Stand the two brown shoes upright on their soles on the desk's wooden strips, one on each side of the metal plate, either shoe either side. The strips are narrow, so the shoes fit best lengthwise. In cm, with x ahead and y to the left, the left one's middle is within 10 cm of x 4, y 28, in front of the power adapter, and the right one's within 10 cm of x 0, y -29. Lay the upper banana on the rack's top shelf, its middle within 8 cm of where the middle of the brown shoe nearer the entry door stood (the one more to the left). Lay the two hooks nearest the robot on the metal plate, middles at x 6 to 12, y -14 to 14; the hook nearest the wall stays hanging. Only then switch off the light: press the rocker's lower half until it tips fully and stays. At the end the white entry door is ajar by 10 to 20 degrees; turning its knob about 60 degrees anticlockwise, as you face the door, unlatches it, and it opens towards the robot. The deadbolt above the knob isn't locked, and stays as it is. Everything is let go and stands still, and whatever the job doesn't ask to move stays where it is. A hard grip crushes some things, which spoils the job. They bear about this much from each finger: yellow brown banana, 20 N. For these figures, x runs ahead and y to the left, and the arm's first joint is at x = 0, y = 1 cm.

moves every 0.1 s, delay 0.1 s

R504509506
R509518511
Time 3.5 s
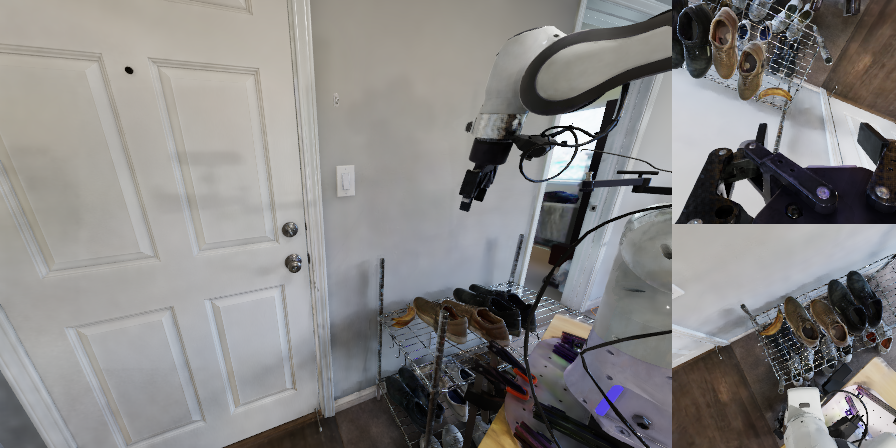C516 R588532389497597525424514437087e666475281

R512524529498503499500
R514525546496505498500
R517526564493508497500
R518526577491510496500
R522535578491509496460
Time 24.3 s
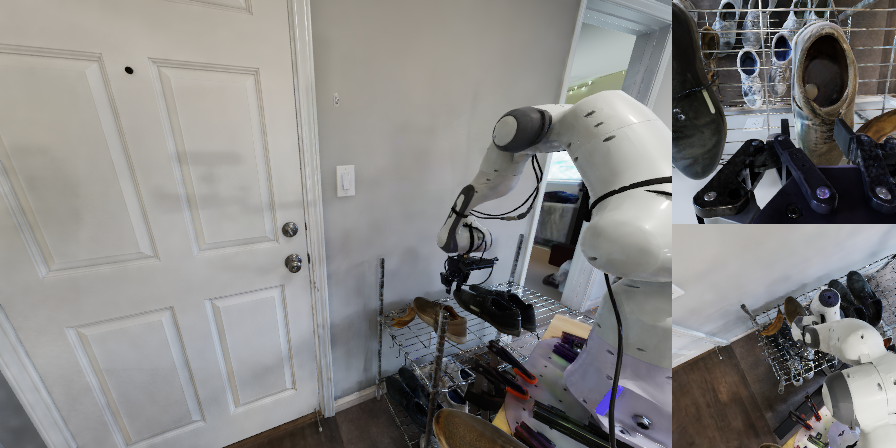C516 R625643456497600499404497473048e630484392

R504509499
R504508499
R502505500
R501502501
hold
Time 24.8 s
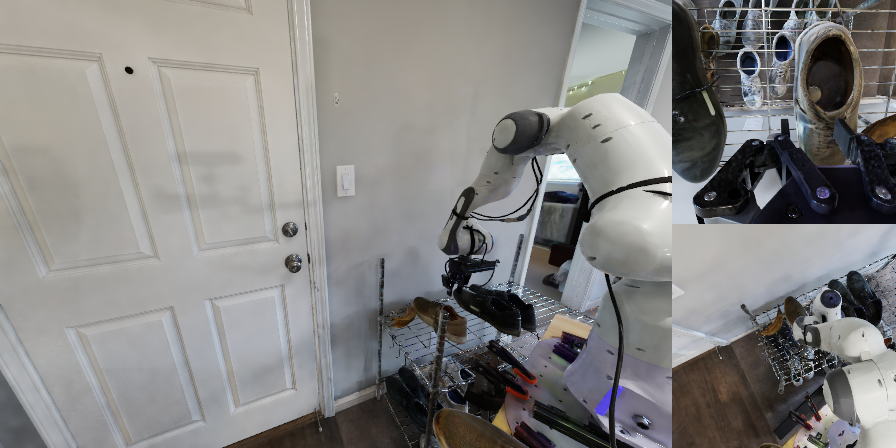C516 R626645456497600499404496472048e630485393

R499498501
R499498500
R499498499
R500499498
R500499498
R500499498
R500499498
R500499498
R500499498
R500499498
R500499498
R500499498
R500499498
R500499498
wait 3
R500498500
R503507491
R506517482500501500500
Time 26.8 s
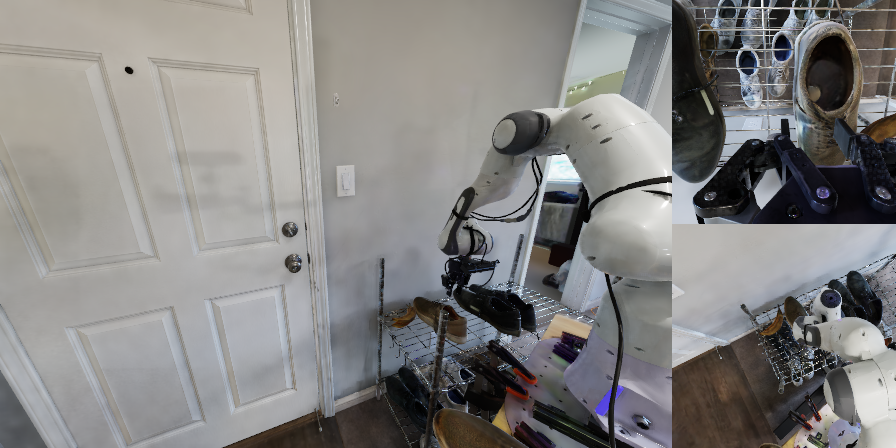C516 R626645455496600499404496472048e631486394

R508532475
R510544473
R508551482
R505554491
R501552499
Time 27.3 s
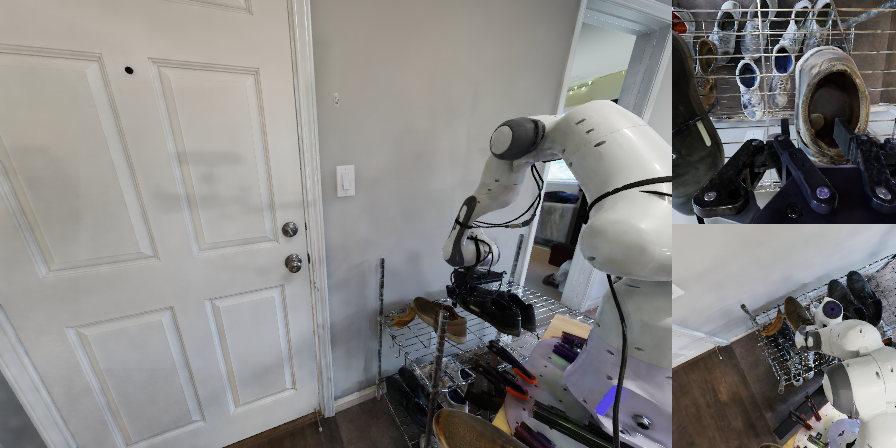C516 R628656445497600498403497474048e631491397

R499549506
R498546510
R498545511
R499535510
R499525509
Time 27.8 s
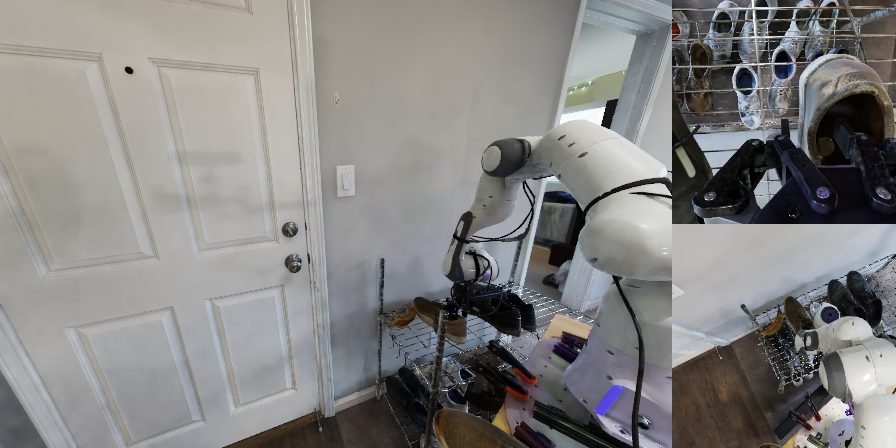C516 R628669444497600498403497474048e631501402

R499517509
R499512508
R499509508
R500509506
R500509505
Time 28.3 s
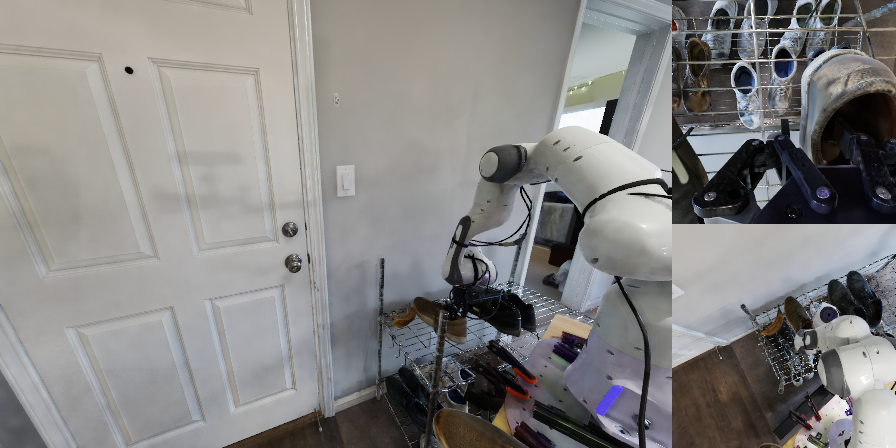C516 R628671446497600498404497474048e632505404

R501508503
R500505502
R500502501
hold
hold
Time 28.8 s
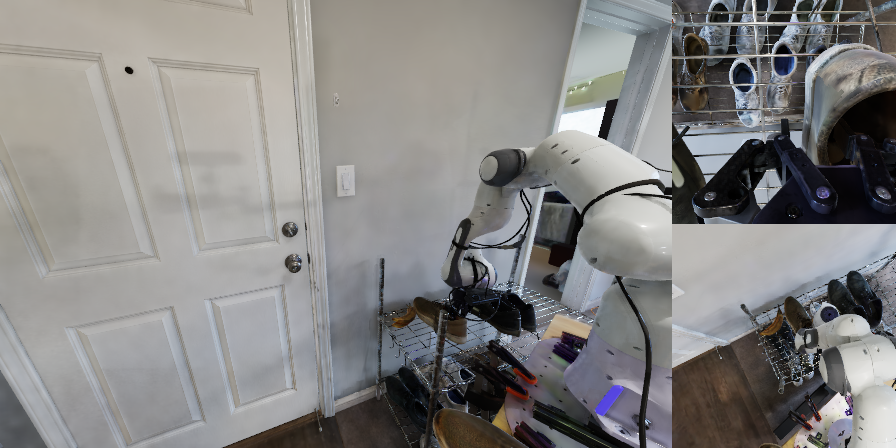C516 R628673447496600499404496473048e633507405

hold
hold
R499498499500501500460
R499498499500501500460
R500498499500501500460
R504500500500501499464
